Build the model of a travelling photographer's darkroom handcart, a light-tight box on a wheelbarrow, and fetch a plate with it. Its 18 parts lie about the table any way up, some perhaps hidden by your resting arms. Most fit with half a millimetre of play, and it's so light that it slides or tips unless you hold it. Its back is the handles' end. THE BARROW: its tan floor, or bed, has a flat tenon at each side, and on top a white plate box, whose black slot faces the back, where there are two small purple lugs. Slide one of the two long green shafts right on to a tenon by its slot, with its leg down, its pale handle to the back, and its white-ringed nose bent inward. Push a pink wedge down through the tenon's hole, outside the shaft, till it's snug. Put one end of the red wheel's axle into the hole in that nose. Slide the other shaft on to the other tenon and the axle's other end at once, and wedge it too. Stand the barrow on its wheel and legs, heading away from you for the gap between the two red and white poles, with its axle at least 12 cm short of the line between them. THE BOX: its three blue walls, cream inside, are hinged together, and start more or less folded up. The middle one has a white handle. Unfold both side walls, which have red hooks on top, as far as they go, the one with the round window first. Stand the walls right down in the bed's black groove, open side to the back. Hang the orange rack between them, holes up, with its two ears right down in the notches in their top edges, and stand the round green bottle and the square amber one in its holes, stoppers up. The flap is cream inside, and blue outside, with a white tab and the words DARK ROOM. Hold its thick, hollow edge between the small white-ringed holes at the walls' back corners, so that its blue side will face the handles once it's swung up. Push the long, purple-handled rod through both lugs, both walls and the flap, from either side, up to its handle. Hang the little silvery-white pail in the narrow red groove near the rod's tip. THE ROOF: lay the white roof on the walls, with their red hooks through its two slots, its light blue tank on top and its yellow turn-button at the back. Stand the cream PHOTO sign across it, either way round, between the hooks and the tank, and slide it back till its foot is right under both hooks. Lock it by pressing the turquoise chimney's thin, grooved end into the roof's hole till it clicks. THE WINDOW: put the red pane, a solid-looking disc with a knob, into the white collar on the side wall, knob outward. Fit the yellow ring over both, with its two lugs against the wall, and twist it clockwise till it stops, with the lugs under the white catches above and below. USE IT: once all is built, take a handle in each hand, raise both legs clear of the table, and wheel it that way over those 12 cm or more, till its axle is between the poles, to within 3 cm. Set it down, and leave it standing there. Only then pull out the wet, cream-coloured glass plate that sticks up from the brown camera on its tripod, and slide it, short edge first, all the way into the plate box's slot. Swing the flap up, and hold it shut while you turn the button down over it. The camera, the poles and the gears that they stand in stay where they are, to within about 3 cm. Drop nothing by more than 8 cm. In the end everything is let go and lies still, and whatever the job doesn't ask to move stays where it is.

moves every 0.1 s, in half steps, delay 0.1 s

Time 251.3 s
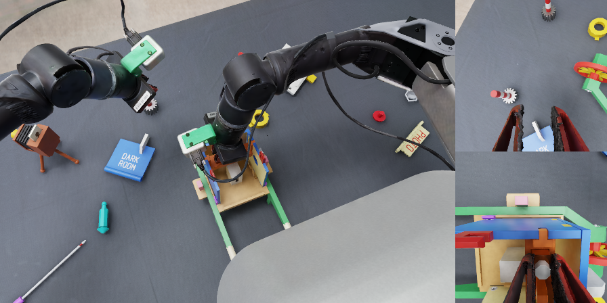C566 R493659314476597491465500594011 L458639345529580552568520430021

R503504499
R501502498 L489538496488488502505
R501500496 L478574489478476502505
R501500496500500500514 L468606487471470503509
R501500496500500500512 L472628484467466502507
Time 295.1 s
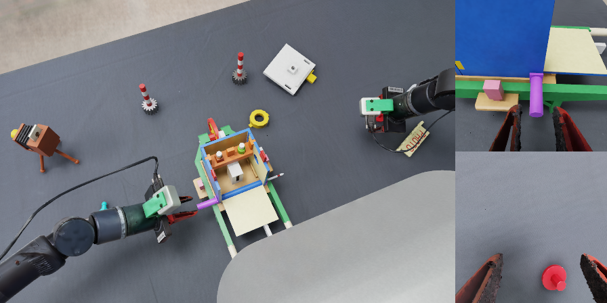C566 R592684352475593528504472596059 L479674292581548533538500407024

R570500563511466457500
R569500558506464457500
R569498554504464458500
R569498549501464460500
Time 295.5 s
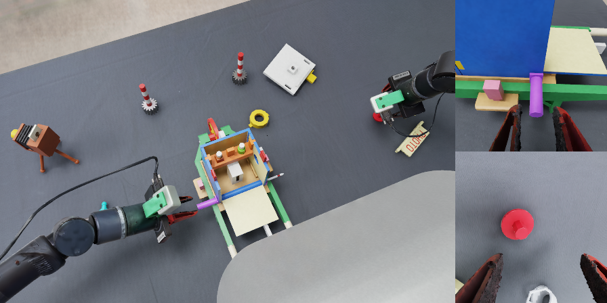C566 R608684365499595532464470588059 L479674292581548533538500407024

R567500542499462461500
R567500538496462462500
R563502532493464465500
R560504527491466468500
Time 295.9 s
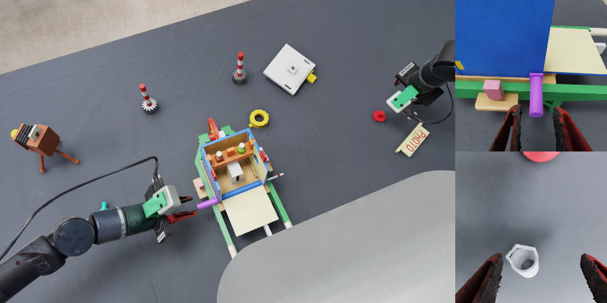C566 R621685373515593533433486573059 L479674292581548533538500407024

R545506516493476475500
R533506509494484483500
R516504504495492491500
R508502501
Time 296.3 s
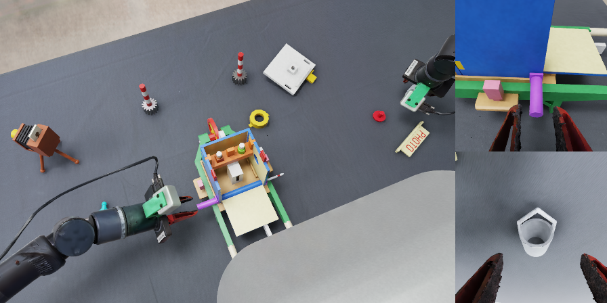C566 R629685378523592533420499560059 L479674292581548533538500407024

R503502497
hold
hold
hold
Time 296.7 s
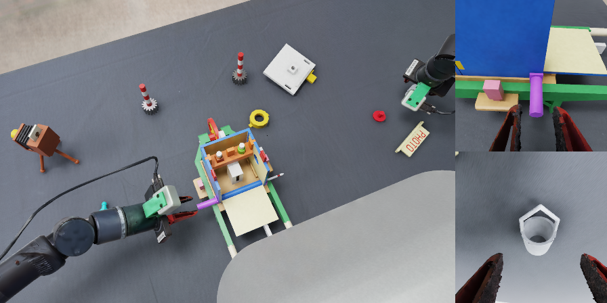C566 R629685378524592532420500560059 L479674292581548533538500407024

hold
R505520504502498501500
R506538511
R510548513501498503491
R505546515501498503491
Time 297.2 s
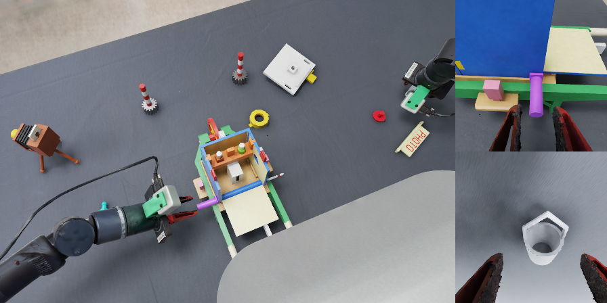C566 R631689379524592533420499560057 L479674292581548533538500407024

R504534510499500502493
R500522506
R497510503
R497504501
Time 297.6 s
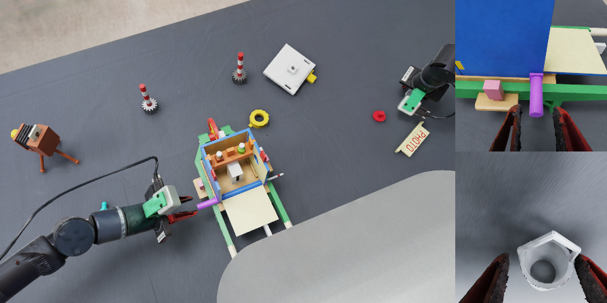C566 R632695381523592533420499560049 L479674292581548533538500407024

R499502502500500500460
R497500503500500500460
R497500503500498500466
R497500503502498501471
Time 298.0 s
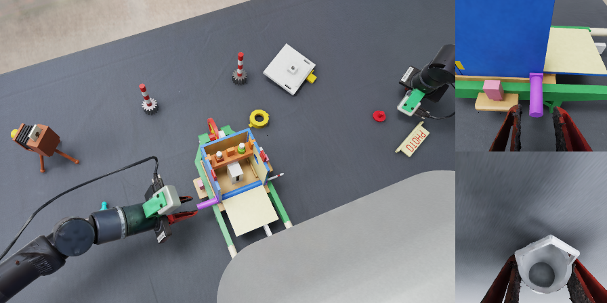C566 R632695381523592533420499560030 L479674292581548533538500407024

R497500501502500501471
R498500499500500500471
R500500500
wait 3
R497478497
R496454494499500502490
R475442477494504510490
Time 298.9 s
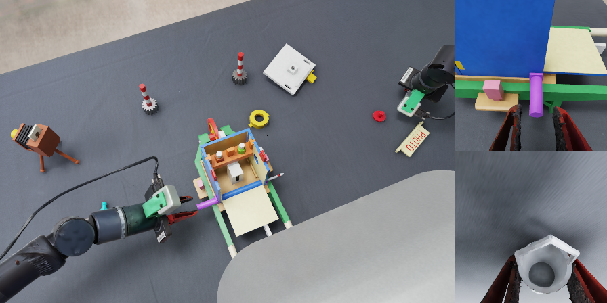C566 R631694380523592532419500559030 L479674292581548533538500407024

R462434465489510517490
R429450446480512529490
R404462433475514535490
R392472426474516539490
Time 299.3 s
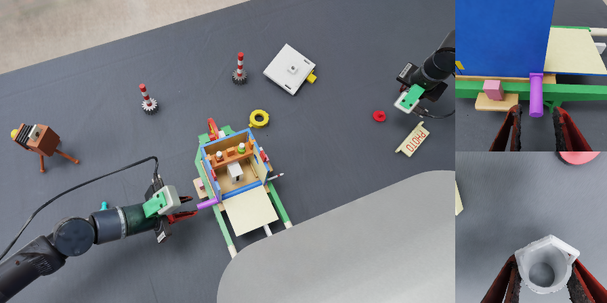C566 R622686372513597522423496563030 L479674292581548533538500407024

R387476427474514539490
R391484424472514538490
R391490424472514538490
R389494423472514538490
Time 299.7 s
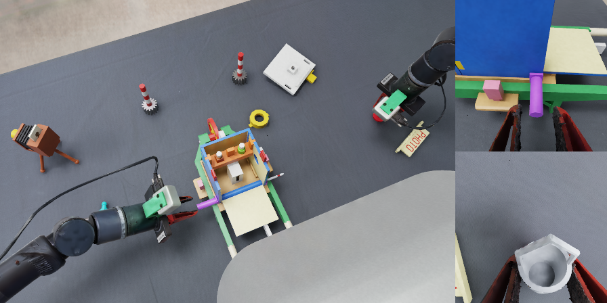C566 R599682356487599501433490573030 L479674292581548533538500407024

R387498422470514537490
R386506419470514537490
R384510419469514539490
R387514418469512539490
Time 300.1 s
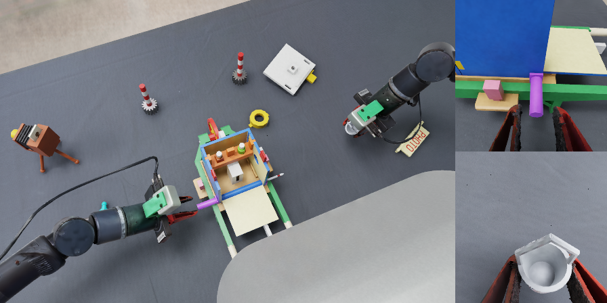C566 R573681340456588483446489583030 L479674292581548533538500407024

R387518418470512537490
R387524416470512537490
R385526415468512537490
R399530425472512532490
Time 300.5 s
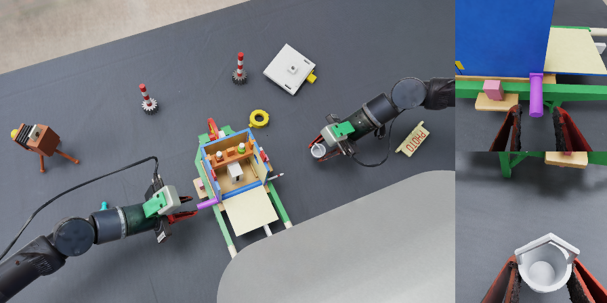C566 R549684324431567473458493590030 L479674292581548533538500407024

R408530435476510527490
R438520456485506516490
R462510472493500506490
R485502490
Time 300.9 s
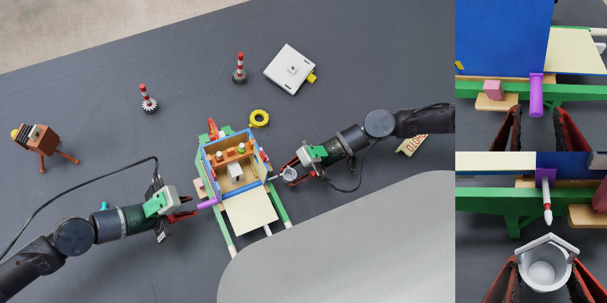C566 R533688312420551468462500593030 L479674292581548533538500407024

R496498500
hold
hold
R495498502
R490498503
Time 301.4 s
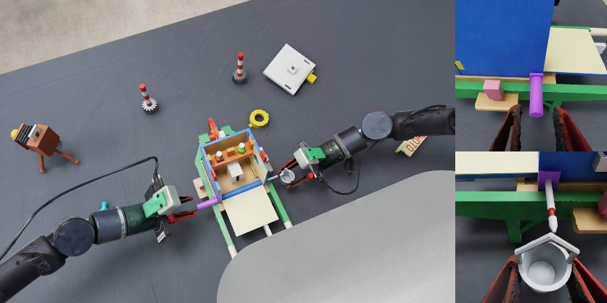C566 R532689311420551467463501593030 L479674292581548533538500407024

R484496502
R482494501
R481494499
R481496499504500501490
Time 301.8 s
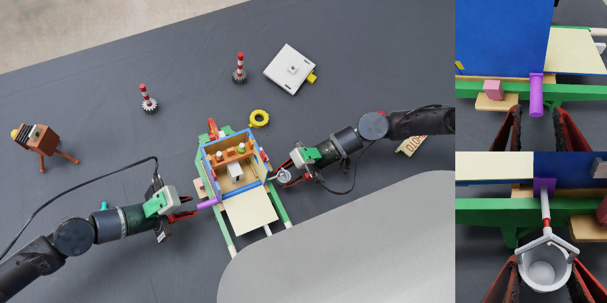C566 R530688311420551468463501593030 L479674292581548533538500407024

R482498497
R484496496
R489496496
R491496496
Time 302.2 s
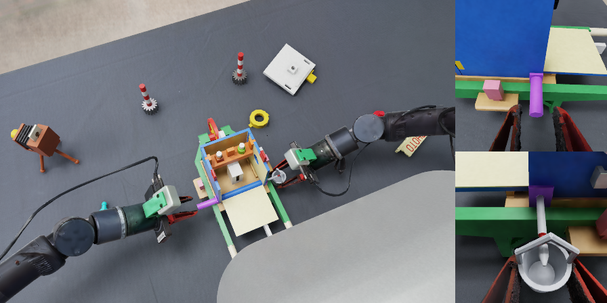C566 R527689311420551469463500593030 L479674292581548533538500407024

R494496500
R496496500
hold
hold
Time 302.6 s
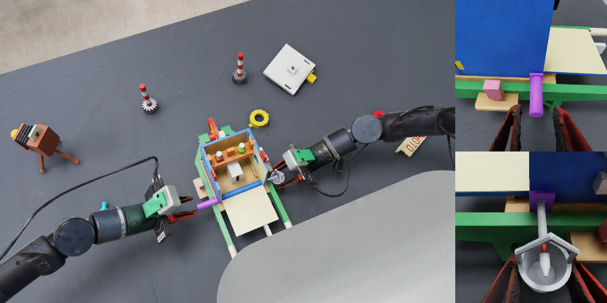C566 R526689310420551469463500593030 L479674292581548533538500407024

hold
R501502498
R503508493
R503512493
R502514494
R501512496
R501508498
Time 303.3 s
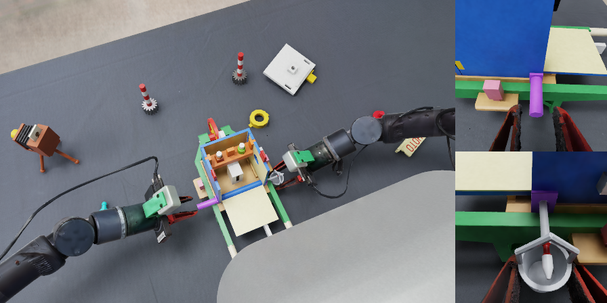C566 R526689310420551469463498593030 L479674292581548533538500407024

R502506501
R504506501
R502504501
R502504501
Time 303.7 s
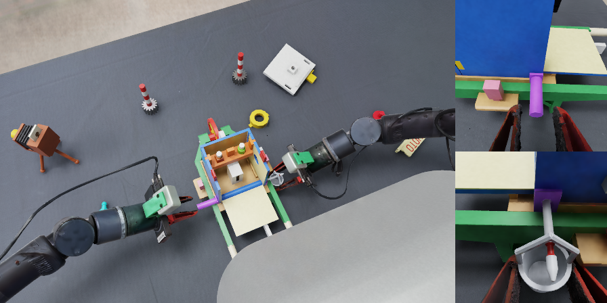C566 R526689310420551468462498593030 L479674292581548533538500407024

hold
hold
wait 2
R503500499499500497490
R505502498
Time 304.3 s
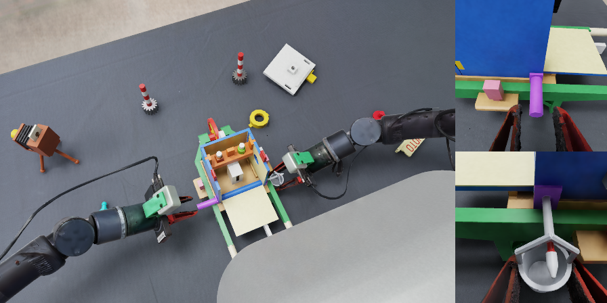C566 R526690310420551469463499593030 L479674292581548533538500407024

hold
R504500501
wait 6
R503500499
R502502501
hold
hold
hold
hold
R502500501
R504498501499500502490
R504498501
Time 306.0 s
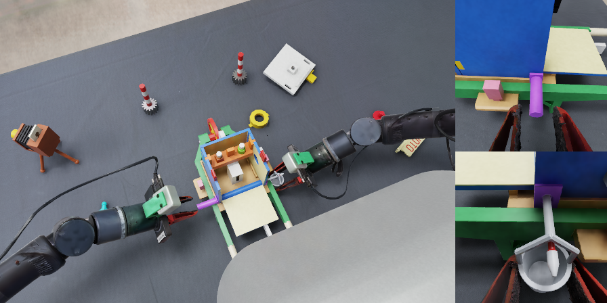C566 R526690310420551468463499593030 L479674292581548533538500407024

R504500501
hold
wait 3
R499500502
hold
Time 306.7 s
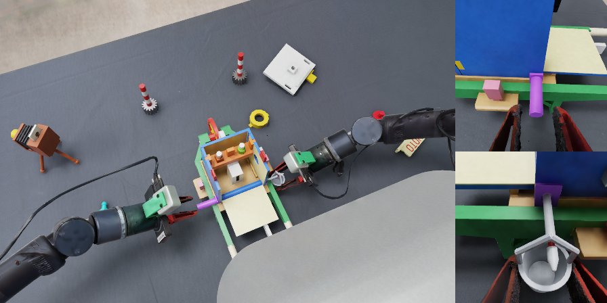C566 R527690310420551468463499593030 L479674292581548533538500407024

R497502501
R498504499
hold
hold
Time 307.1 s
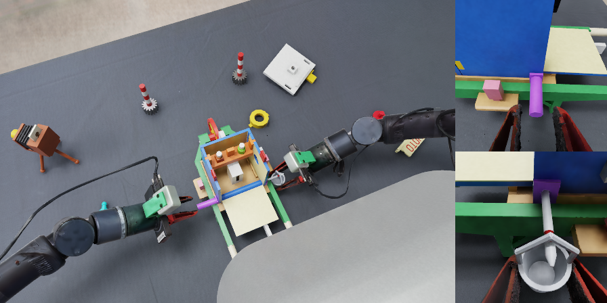C566 R527690310420551468463499593030 L479674292581548533538500407024

R498502499500500500514
R498500499500500500505
hold
hold
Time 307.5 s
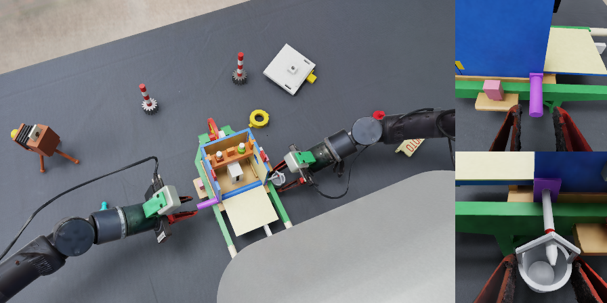C566 R527690310420551468463499593036 L479674292581548533538500407024

hold
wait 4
R500500500500500500507
R500500500500500500507
hold
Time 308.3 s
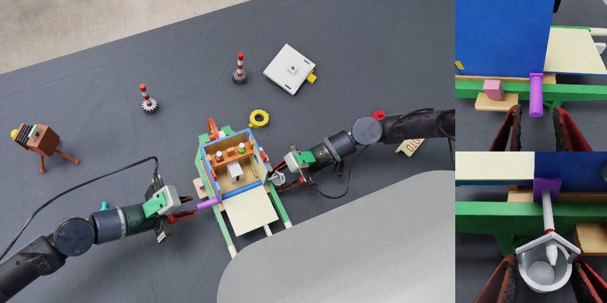C566 R527690310420551468463499593037 L479674292581548533538500407024

hold
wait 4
R511488504
R523478512
R538474518
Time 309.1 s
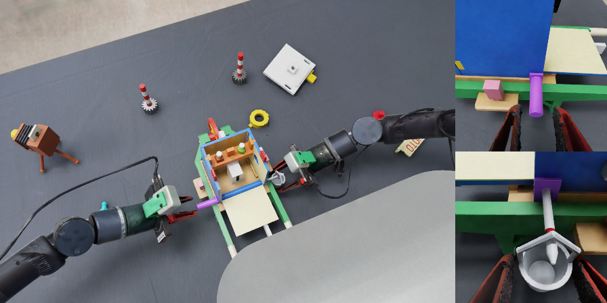C566 R528690310420551468463500593041 L479674292581548533538500407024

R543472522
R536478517
R527484513
R515490506
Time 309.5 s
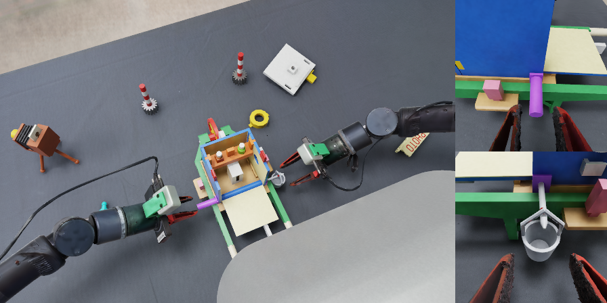C566 R535686313420551468463500593041 L479674292581548533538500407024

R507494503
R502496501
hold
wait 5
R490510494500496500500
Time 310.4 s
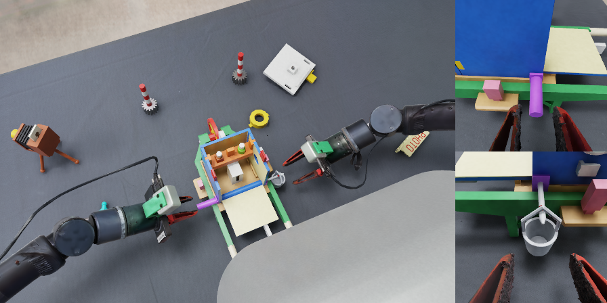C566 R536685314420551469463500593041 L479674292581548533538500407024

R478520489498496499500
R466524484496494499500
R459524484496494499500
R467520487
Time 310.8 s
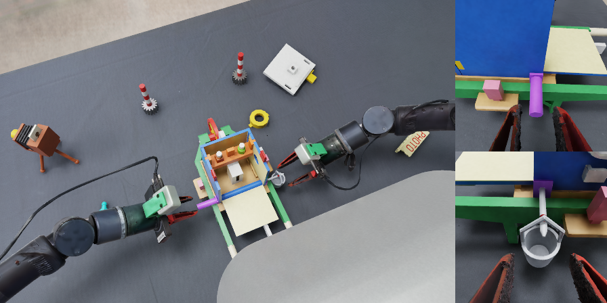C566 R532686312421551466460500592041 L479674292581548533538500407024

R472518489
R483514493
R488512493
R494508498
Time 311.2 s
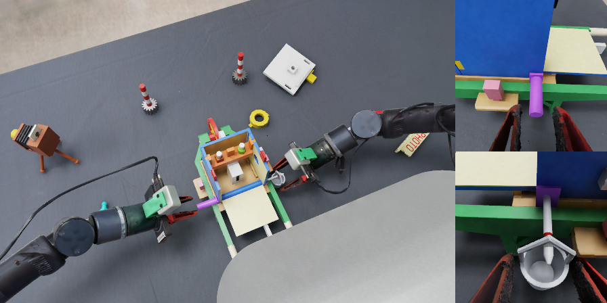C566 R528689310422551464458501591041 L479674292581548533538500407024

R496506500
R497506501500502500490
R497506501500502500490
R498506499500502500494
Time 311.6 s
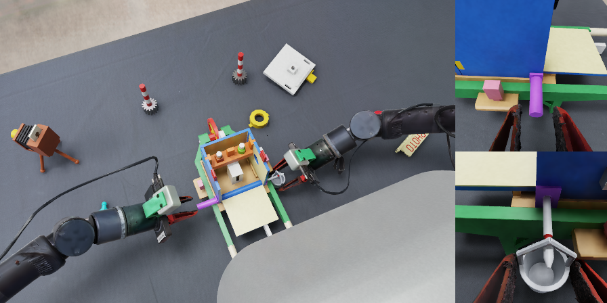C566 R527689310422551464459501591035 L479674292581548533538500407024

R498504499
hold
hold
hold
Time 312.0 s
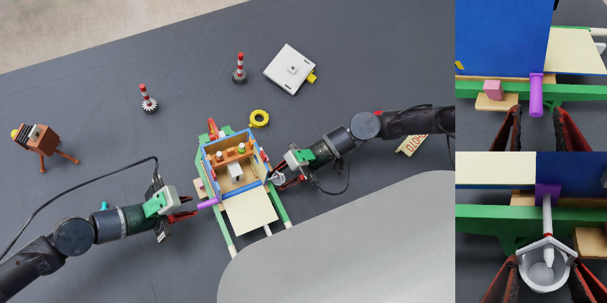C566 R527689310422551464459501591032 L479674292581548533538500407024

hold
R500500500500500500469
R500500500500500500469
R500500500500500500470
R500500500500500500470
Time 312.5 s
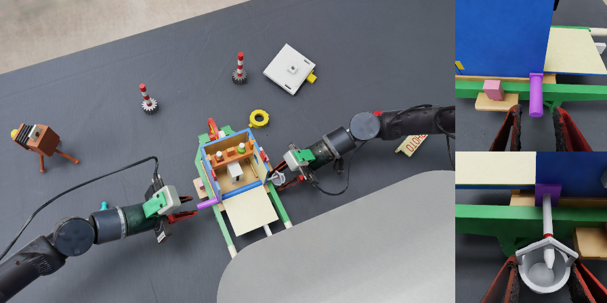C566 R527689310421551465459501591031 L479674292581548533538500407024

R500500500500500500470
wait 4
R497498501
R496496500
R494494500
R494494500
R497496501
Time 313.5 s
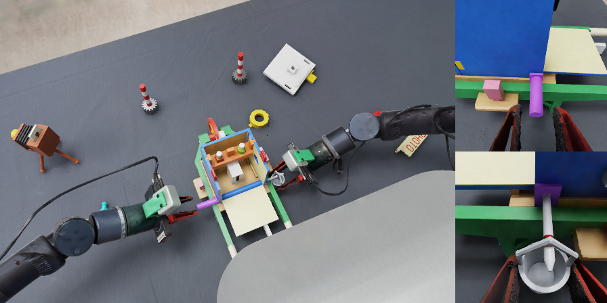C566 R527690310422551465460502591031 L479674292581548533538500407024

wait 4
R499500502
hold
R500500500500498500508
hold
hold
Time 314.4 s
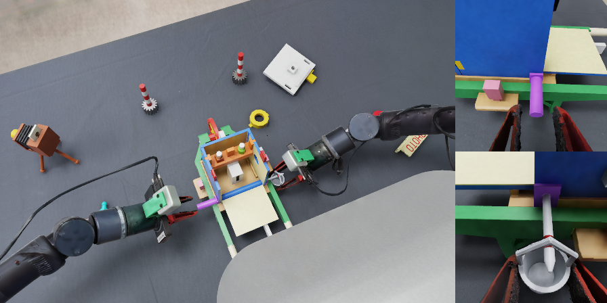C566 R527690310422551465460501591031 L479674292581548533538500407024

hold
hold
R500500500500500500514
hold
R500500500500500500495
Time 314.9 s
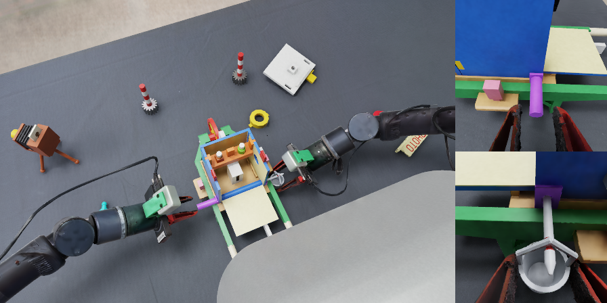C566 R526690310422551464459501591039 L479674292581548533538500407024

R500500500500500500488
R500500500500500500492
hold
hold
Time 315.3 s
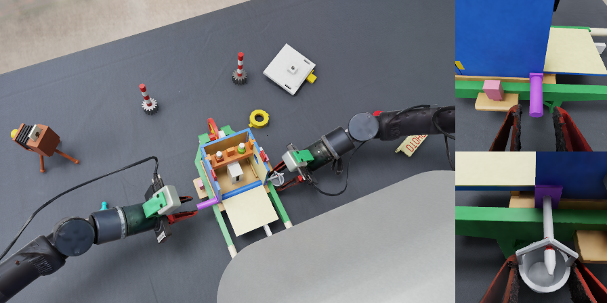C566 R526690310422551464459501591032 L479674292581548533538500407024

hold
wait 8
R500500500500500500511
R500500500500500500511
R500500500500500500506
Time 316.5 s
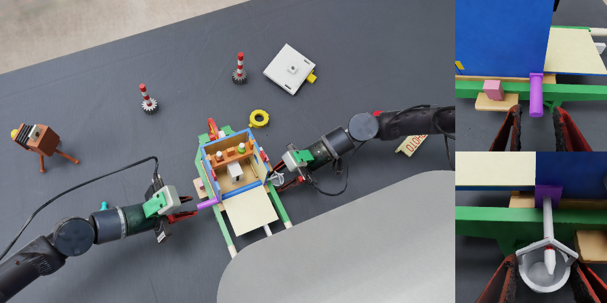C566 R526690310422551464459501591038 L479674292581548533538500407024

hold
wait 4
R513492505
R527482509
R538474518
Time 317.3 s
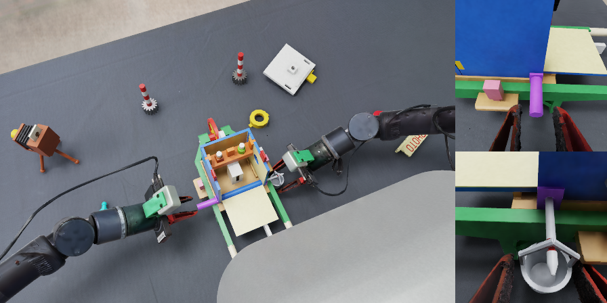C566 R527689309422551464459501591041 L479674292581548533538500407024

R545472522
R536478519
R526484515
R514492508
